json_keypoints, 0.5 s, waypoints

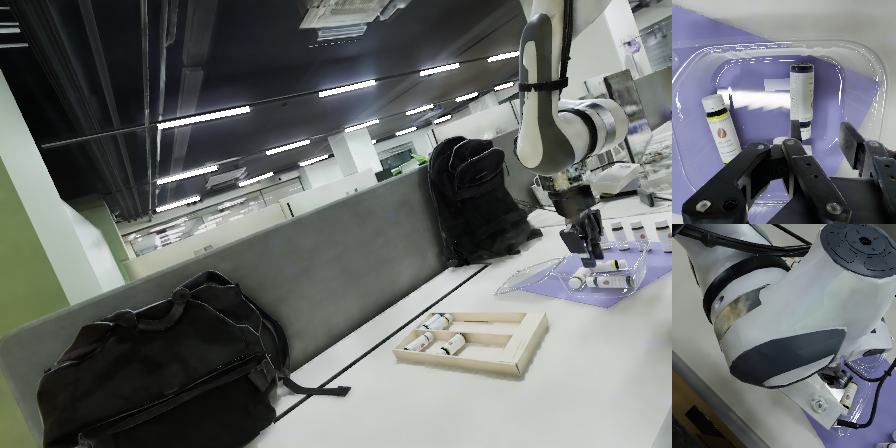R 425 -186 76, 1 -1 -100, 0 100 -1, 33. Camera 75 582 391, 86 -51 -6, -49 -79 -38
{"arm": {"points": [424.0, -185.3, 196.1, 425.2, -212.5, 76.3, 425.4, -159.6, 75.9]}}

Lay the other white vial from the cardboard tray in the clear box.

{"arm": {"points": [505.1, -53.8, 235.9, 486.9, -73.4, 116.0, 522.8, -34.8, 115.8]}}
